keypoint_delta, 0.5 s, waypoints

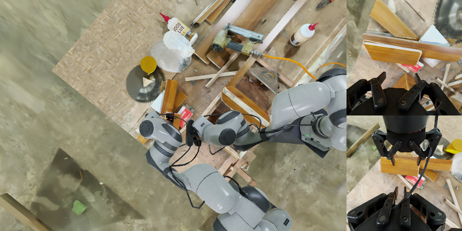R 95 1332 13, -34 94 8, 6 -6 100, 22. L -1 1360 36, 30 95 5, 8 -8 99, 88. Camera 1494, 0 100 7, 100 0 0

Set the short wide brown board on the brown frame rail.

R463590474475491518487487525 L422533483492504503470507497
